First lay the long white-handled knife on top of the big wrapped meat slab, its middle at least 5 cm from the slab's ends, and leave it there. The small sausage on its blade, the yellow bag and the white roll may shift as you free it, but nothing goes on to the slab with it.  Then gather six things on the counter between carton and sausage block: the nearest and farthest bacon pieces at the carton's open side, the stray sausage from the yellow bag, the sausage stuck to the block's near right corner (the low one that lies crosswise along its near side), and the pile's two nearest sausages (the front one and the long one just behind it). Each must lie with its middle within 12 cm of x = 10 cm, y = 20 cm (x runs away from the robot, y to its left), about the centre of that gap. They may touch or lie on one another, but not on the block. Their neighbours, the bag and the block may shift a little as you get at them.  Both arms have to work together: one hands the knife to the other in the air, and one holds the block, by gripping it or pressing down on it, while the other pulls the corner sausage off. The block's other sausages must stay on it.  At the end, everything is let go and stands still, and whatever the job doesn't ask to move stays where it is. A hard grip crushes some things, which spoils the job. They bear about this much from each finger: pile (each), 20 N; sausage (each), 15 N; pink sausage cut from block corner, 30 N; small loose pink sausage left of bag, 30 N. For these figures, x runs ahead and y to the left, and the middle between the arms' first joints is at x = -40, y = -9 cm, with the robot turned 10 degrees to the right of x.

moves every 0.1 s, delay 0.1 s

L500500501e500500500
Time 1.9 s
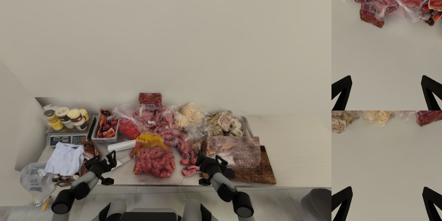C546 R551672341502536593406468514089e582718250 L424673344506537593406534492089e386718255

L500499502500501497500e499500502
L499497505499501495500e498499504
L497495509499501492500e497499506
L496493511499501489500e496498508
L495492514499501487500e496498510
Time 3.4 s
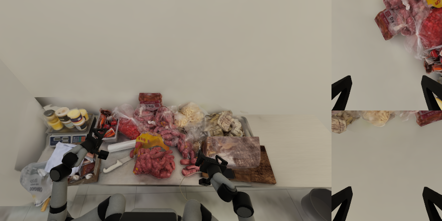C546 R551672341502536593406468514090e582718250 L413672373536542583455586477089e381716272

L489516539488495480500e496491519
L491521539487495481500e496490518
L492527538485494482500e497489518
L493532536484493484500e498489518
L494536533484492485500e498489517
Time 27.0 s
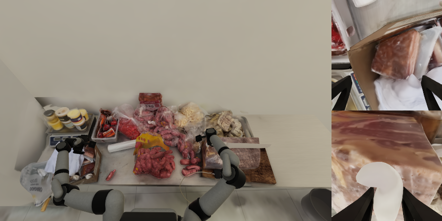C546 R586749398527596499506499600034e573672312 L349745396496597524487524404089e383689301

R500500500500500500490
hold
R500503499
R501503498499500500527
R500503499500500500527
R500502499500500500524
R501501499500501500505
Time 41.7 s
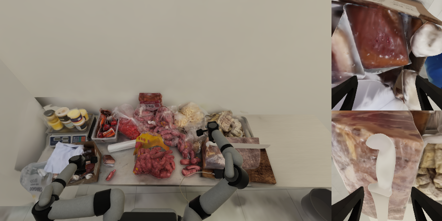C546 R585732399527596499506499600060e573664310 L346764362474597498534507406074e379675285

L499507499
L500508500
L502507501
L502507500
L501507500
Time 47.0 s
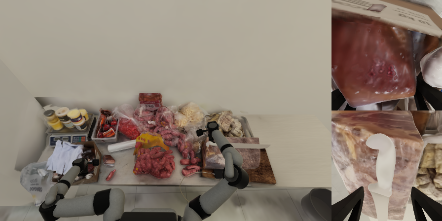C546 R585732399527596499506499600060e573664310 L345776362475597497535507406065e379682287

L500479503
L500471504
L499466505
L503458505
L507451504
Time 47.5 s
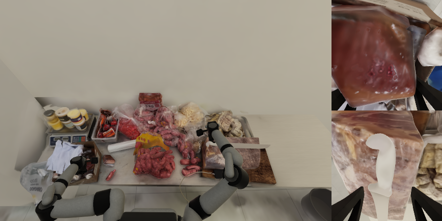C546 R585732399527596499506499600060e573664310 L345767363475597497535506406065e379678286

L522460508500497500490
L536473511500494500490
L548493514500494499490
L549502516501494500490
L540518513501494500490
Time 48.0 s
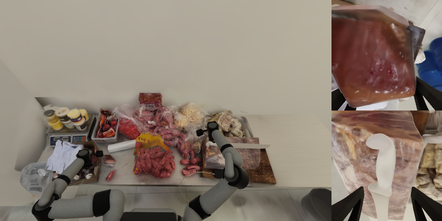C546 R585732399527596499506499600060e573664310 L360755367475597495543507410064e380675286

L533531510500495499490
L518541505
L508549501
L498550499
L499549499
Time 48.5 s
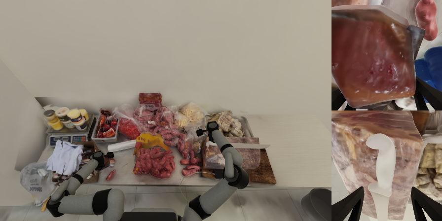C546 R585732399527596499506499600060e573664310 L371774370476597494548506412064e381690293

L502541501
L500535500
L497527499
L497520500
L497510502
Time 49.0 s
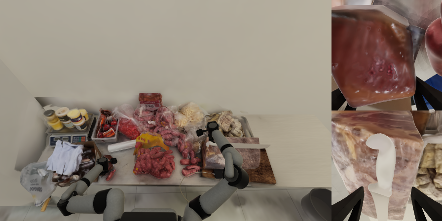C546 R585732399527596499506499600060e573664310 L372794368476597492548505412064e383703296

L497502505
L498500504
L498498504
L498498503501500501515
L498498503501500500515
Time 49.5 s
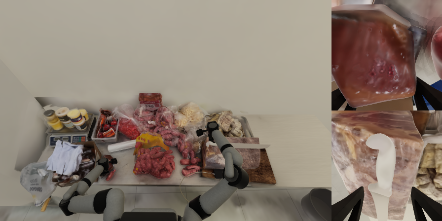C546 R585732399527596499506499600060e573664310 L372796369476597493548505413065e384705296

L498499503501500500513
L497498501
L497498500
L497498500
L497499500
L497499500
L497499500
L497499500
L498499500
L498499500
L498499500
L498499499
L498500499
R491499498 L499496500
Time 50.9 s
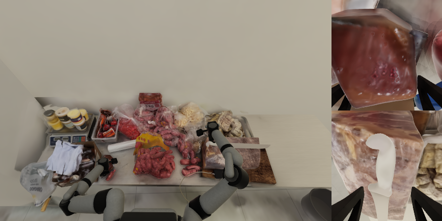C546 R585732399527596499506499600060e573664309 L372796370477597494548506412077e384705296

R481498497 L499492501
R460496493 L501483500
R443492492 L502474501
R436497490502497505500 L503455502
R439504489503497509500 L504442502
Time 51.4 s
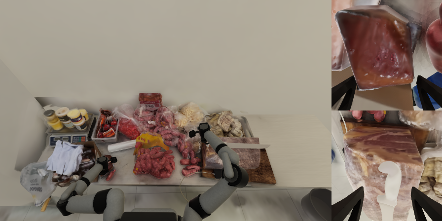C546 R568731395525597499507499600060e572662309 L373789370477597494548506412077e382700295

R448514488505497513494 L519443498505503500500
R455519488507497516494 L541455492509507498500
R458525486506497518493 L560477484511510495500
R459527486506497519500 L563491478513510495500
R459525487506496519493 L564497475513510496500
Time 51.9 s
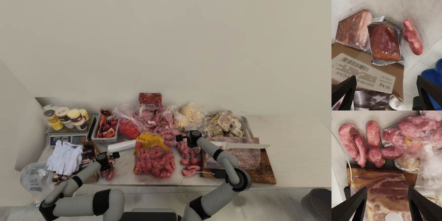C546 R541738391500599513501487599051e576667306 L388764369479597514540521411077e379681288

R458524486506496519495 L567499474512511495500
R457525486506496519494 L567498478513511495500
R456525486506496519500 L567497479514511495500
R457525486506496518493e504516498 L570500482514511494500
R457524485506495518495e502511501 L574495494517513494500
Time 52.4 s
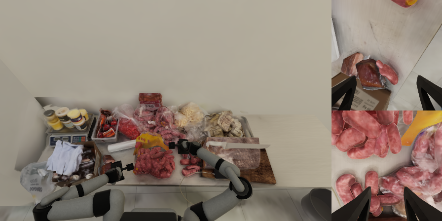C546 R519749386467591525500474596040e582680302 L418765356489591539526541412077e380676284

R458523486506495517494 L576499499518513494491
R458521488506496517500 L576508494516513494491
R464527486503497513500 L576513492514512494489
R470527488501497509500e489502517 L576516488513512493494
R479523493501498505500e486492520 L576516488513513493491
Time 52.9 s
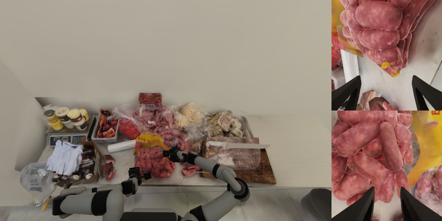C546 R500760381442575531503464593032e581688304 L451766355506574567514566426063e385694293

R485518496 L573516488513512494495
R484512498 L574514488514512494492e533569507
R487516498 L574515486513511494494
R489520496e483493519 L563522489508509495495
R489519496e481489520 L553524495506506496500
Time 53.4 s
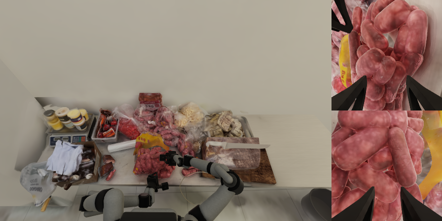C546 R494769380439573532503462593032e576688311 L483775351524554581506582443050e398724299

R492512498 L538524499503504497500e527535492
R491502501 L530524499500502496500e522530488
R496502501e488488510 L520518499498501497500
R497500500e487484511 L516511497498501498500
R498499500 L513501498
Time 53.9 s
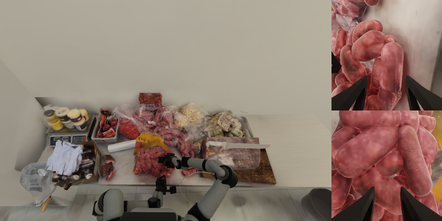C546 R492775379439573531503463593032e571685317 L495788352527550582506584447049e409738296

R495496500 L510498499e503507494
R497500498 L508497497e501505493
R497500498 L507498496
R498499499 L508497496499502498500
L508496496499502498500
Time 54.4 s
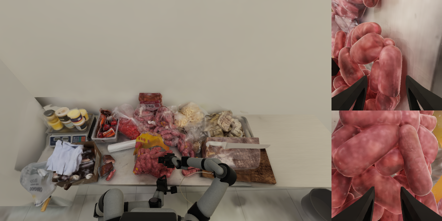C546 R492775379440573531503463593032e569683318 L496788352527550582506585447049e410740295

L506497497
L504498498
L503499499
L502499499
L502499499
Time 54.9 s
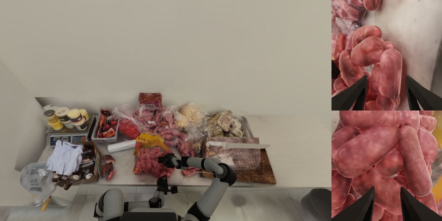C546 R492775379439573531503463593032e569682318 L497788352529550582507584446049e410740295

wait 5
R500502500
R500502499
hold
hold
R500507500
R500508500
R501508500
R501506500
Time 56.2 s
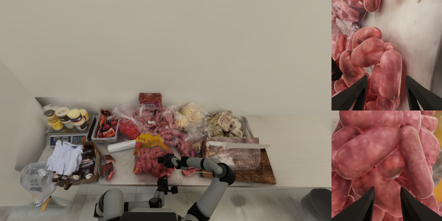C546 R491776379439573531503463593032e568683319 L498788351529550582507584446049e411740295

R502505501
R502505501
R502506501
R501506501
R502506501
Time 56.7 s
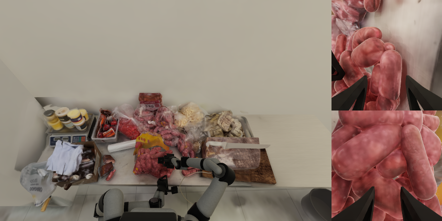C546 R491777379439573531503463593032e568684319 L498788351529550582507584446049e411740295

R502505501
R502505500
R502504500
R502505500
R502504500
R502504500
R502504500
R502503500
R502503500
R502503500
R502502500
R502502500
R502502500
R502502500
R502502500
R502503501 L500501501501500500500
R502503500 L501503503502501500500
R502503500 L501507507505501500500
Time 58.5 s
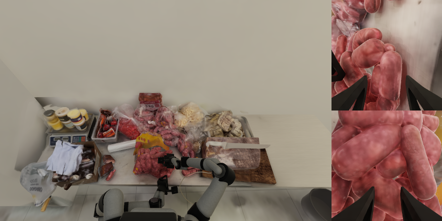C546 R491777379439573531503463593033e568684319 L498788351530550581507584446049e411740295

R502504500 L500510510508502500500e503512485
R502504500 L500511511508502500500e504514481
R502504500 L499516507506502501500
R502505500 L498516506503501502500
R502505500 L497507511503499501500
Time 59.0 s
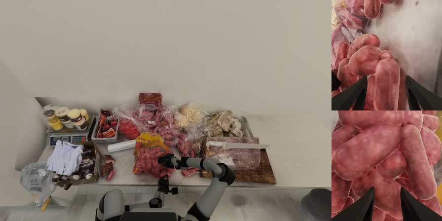C546 R491777379439573531503463593033e568684319 L500793355534541585504589455049e412744290

R502505500 L499502511e504510486
R502506500 L497503509e503511482
R502506500 L497508501
R502506500 L498504500
R502505500 L497502502
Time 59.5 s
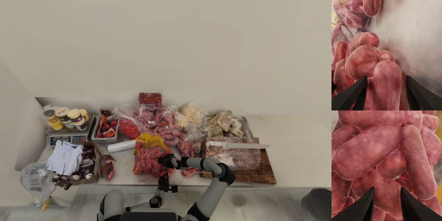C546 R491777379439573531503463593033e568684319 L500794358534538586504591458049e414747286

R502505500 L497502503e500503493
R502505500 L497501503500500500494e500503493
R502504500 L498501500500500500494
R502504500 L497502500500499500489
R502504500 L497502501500499500489
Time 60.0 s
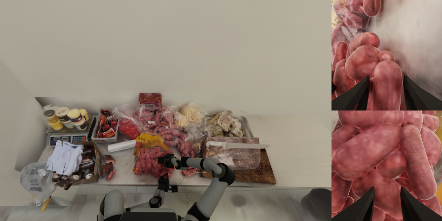C546 R491777379439573531503463593033e568684319 L500794359534538586504591458040e414748284

R502503500 L498500501500500500489
R502503500 L498500501500499500489
R502502500 L498501501500499500489
R502502500 L498501501500500500489
R502502500 L498501501500500501494
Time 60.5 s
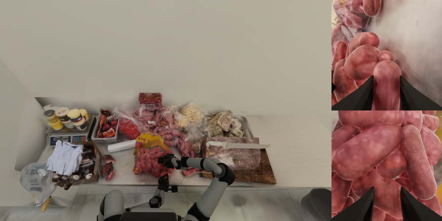C546 R491777379439573531503463593033e568684319 L500794359534538586505591458031e414748284

R502502501 L498501501500500501494
R502503501 L499500501501500500494
R502503500 L499500501501500500505
R502503500
R502503500
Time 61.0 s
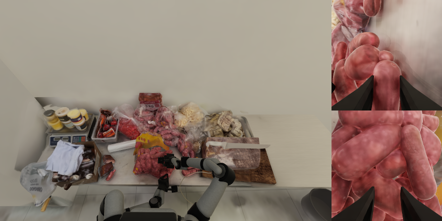C546 R491777379439573531503463593033e568684319 L500794359535538586505591458031e414748284

R502504500
R502504500
R502504500
R502505500
R502505500 L499500499
R502505500 L500500498
R502505500 L500500495
R502506500 L500500492e501505486
R502506500 L501499489e502506482
R502505500 L501500487
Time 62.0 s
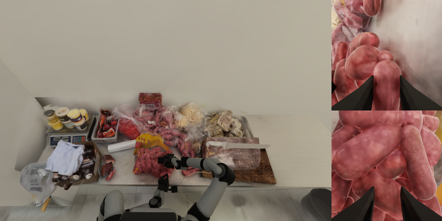C546 R490776379438572531503463593033e568684319 L499794358534537586504591459031e414749282

R503505501 L503500486
R504506501 L503500486
R504506501 L503501484e501503486
R504506501 L502502485e502504484
R504506501 L504500490
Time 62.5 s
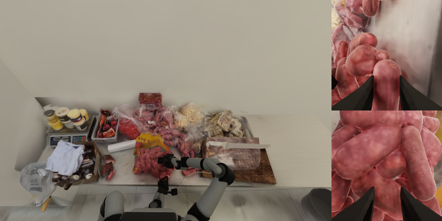C546 R490776379438572531503463593033e568684319 L499795354533537587504591459031e414750277

R504507501 L504498495
R504506501 L504496497
R504506501 L504496498
R504506501 L505496498
R504505501 L505496498
R504505501 L505496498
R504505501 L504496498
R504504501 L503497500
R504504501 L502498499
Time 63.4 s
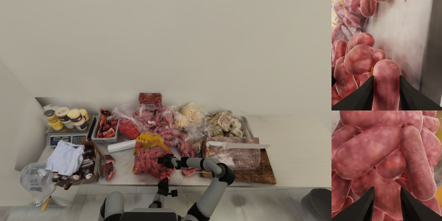C546 R490776379438572531503463593033e568684319 L499795352533538586504591459031e414750275

R504504501 L501499499
R504503501 L502499499
R504503501
R504503501
R504503501
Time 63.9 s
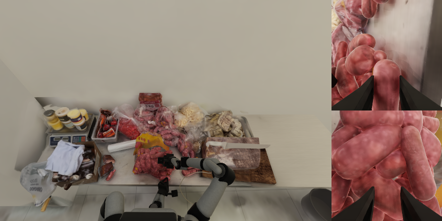C546 R490776379438572531503463593033e568684319 L499794352534537586504591459031e414750275

R504503501
R505499501 L500496500
R506494501 L500492500
R509484500 L499484500
R513472504e506474491 L497478502
R526461506e514468482 L497459503
R534454505 L497444503e487487514
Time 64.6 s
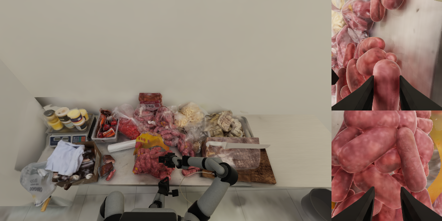C546 R494770378439574530502464593033e571678316 L500786351534538586505590458031e411748276

R544452506 L485442507499499501500e479480517
R549452505 L472449510497498501500
R551452504 L452471514494497502500
R549450504 L440487516492497502500
R549450504503500501500 L433499516490497503500e450421526
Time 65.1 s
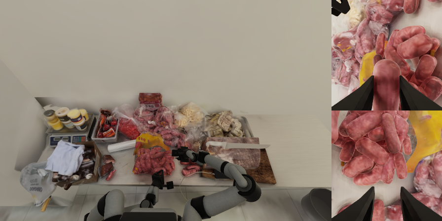C546 R518749378440574529503465594033e583667297 L488763355532544584507587452031e399734283

R549451504503500501500e518501458 L434497514490497503500
R551454505504500499500e505483469 L429487522492496504500e466396521
R554456507505501498500 L423483528494495504500e475408498
R561467505505502495512 L428488530494495503500
R566479502504503493512 L434496528491495502500
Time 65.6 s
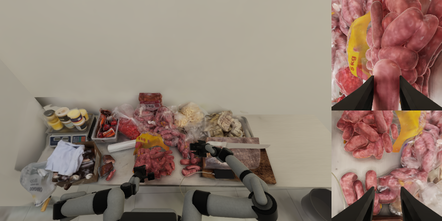C546 R545729378440573533505462592035e587660281 L457761364528559576507577437031e382696289

R568491498503504493518 L436505530489495503500
R568497497502505493512 L439503535490496503500
R568498498502505493518 L445505540491496501500
R568498498502504493512 L448506542491496501500
R566500496502505493517 L451508543491496501500e504506516
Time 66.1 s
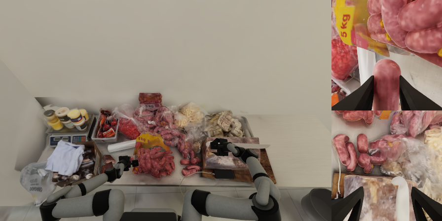C546 R579724377451576542509456589063e584654278 L428764381521573565509564424030e380683288

R562502496502505494511 L455506543491496499500e505511519
R544508495500503497510 L457507545492496499500
R529509496499502498505 L459512544491497499500
R511506497 L476533526494498499500
R505505498 L492549511
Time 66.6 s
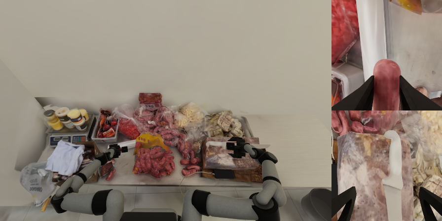C546 R602722376460578549511452587080e586658279 L404770403515583554514552416030e383691297

R501505498 L505553500
R501505498 L504544499
R501506497 L499526504
R501506497 L497517507
R501505498 L498510505
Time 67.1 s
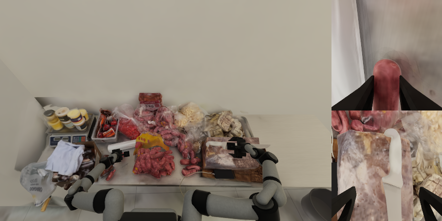C546 R603722376460578548511452587080e586658279 L404792403516584551514549414030e387705302

R501503499 L499505503
R501502499 L498501502
L498501501
L498500501500500500518
L498500501500500500518
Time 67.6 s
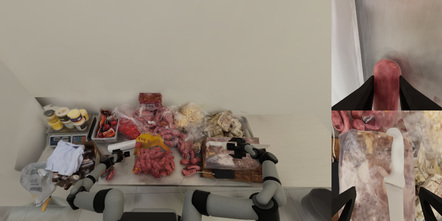C546 R603723376460578547510452587080e586659279 L404794404516584552514550415033e388707302

L498500501500499500511
L498499501
hold
hold
hold
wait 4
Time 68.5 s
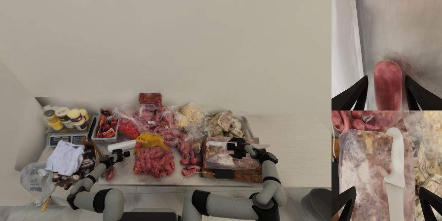C546 R603723376460578547510452587080e586659279 L404794404516584552514550415047e388707302

L499497498
L499494496
L497485491
L497478487
L500460487
L503445490
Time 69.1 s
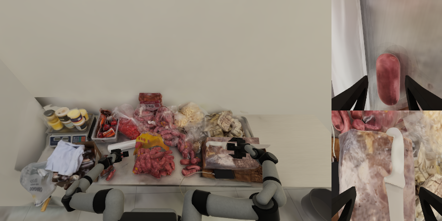C546 R603723376460578547510452587080e586659279 L404787400516584552515550414047e385701299

L512437496500502501500
L518439498498502501500
L537461503494505501500
L552479510491507502500
L565492515490509502494
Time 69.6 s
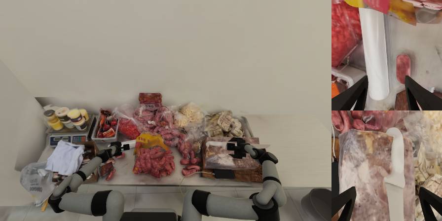C546 R603723376460578547510452587080e586659279 L413761400515587547511546412047e384686298

L571497516490511501494
L567497519490510501492
L562497519490509502500
L565497519490510502495
L567497518490510502500
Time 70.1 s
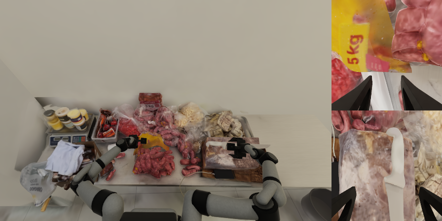C546 R603723376460578547510452587080e586659279 L444760408518595526495528404036e397694315

L565500516491509502495
L563503515492509502500
L549512509495507501500
L537517504498504500500
L521515502
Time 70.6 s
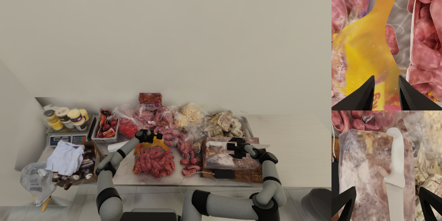C546 R603723376460578547510452587080e586659279 L472762415517598512484515402030e419697330

L511514500
L505508500
L502503500
hold
L500502500
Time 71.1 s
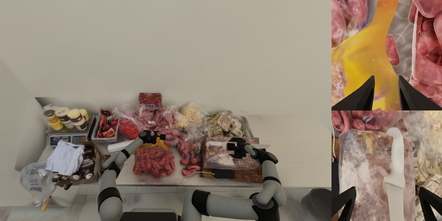C546 R603723376460578547510452587080e586659279 L476765415517598511484514402030e423699332

L500502500
L500502500
L500502500
L500502499
hold
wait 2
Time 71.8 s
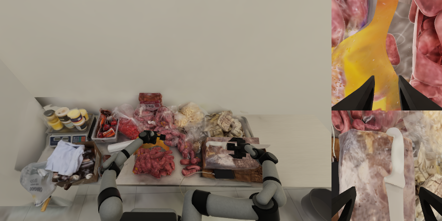C546 R603723376460578547510452587080e586659279 L475766415517598511483514402030e424700332

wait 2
L504514502499499504500
L507529504499497507500
L513531502498497505500
L512530501498498503500
L506531503499498503500
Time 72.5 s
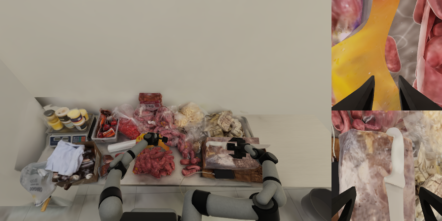C546 R603723376460578547510452587080e586659279 L477776416508599510485511402030e432703334

L504530499
L504526496
L501515493
L498507488
L496502486
